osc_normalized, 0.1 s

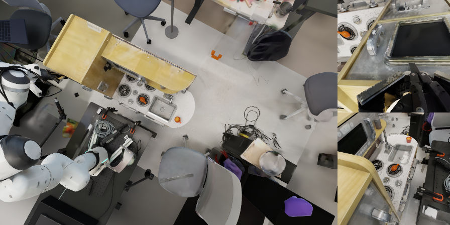R 423 389 412, 36 -20 -91, 13 98 -16, 0. Camera 492 -351 1275, 7 4 -100, 49 -87 0

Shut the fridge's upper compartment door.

[-0.063, 0.002, 0.036, -0.003, -0.011, -0.002, 0.09]
